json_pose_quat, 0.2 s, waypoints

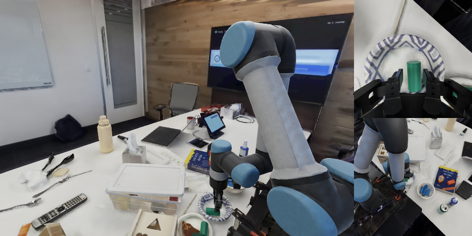R 331 -17 57, -4 -3 -100, -55 83 0, 35. Camera 91 546 662, 62 -71 -34, -75 -66 3
{"arm": {"position": [0.331, -0.017, 0.057], "rotation": [0.025, 0.289, -0.957, 0.009], "gripper": 0.035}}

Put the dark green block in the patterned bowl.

{"arm": {"position": [0.323, 0.039, 0.092], "rotation": [0.030, 0.250, -0.966, 0.058], "gripper": 0.055}}
